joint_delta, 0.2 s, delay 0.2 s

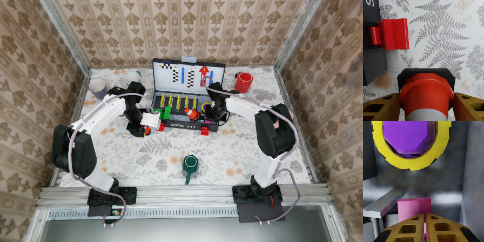R joints 22 105 70 -39 -4 33, 349 -134 48, 21 16 -96, -12 -97 -19, 0. L joints -24 91 71 -66 10 78, 263 175 118, 0 -19 -98, -99 15 -3, 45. Camera -159 8 901, 51 0 -86, -1 -100 -1

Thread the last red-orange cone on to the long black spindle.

R499504494517494497501 L508591652474666554489
